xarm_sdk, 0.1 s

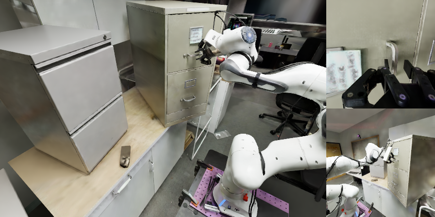R 402 -357 534, 74 -46 -48, -42 25 -87, 38. Camera 72 529 839, 43 -67 -60, -84 -54 0
arm.set_servo_cartesian([401.8, -356.8, 534.2, -119.0, -0.6, -121.7])
arm.set_gripper_position(372)

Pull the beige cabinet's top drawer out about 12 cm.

arm.set_servo_cartesian([411.5, -355.4, 534.0, -118.2, -0.1, -121.0])
arm.set_gripper_position(370)
